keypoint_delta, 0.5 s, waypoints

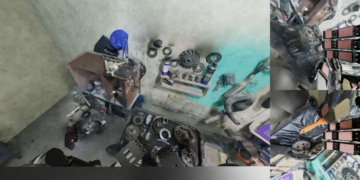R 194 810 175, -68 63 37, 40 -10 91, 34, tips -25 92 161, -27 137 164, -40 145 130, -37 164 104. L 47 810 235, 91 40 -9, -17 18 -97, 28, tips -21 -99 155, -31 -130 148, -41 -145 121, -39 -162 93. Base. Camera 927, 0 71 71, 100 0 0

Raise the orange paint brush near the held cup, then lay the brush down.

R511505486520517512523517500t501500500i500500500m500500500r500500500 L506503494488523509489520499t500500500i500500500r500500500 B500500500
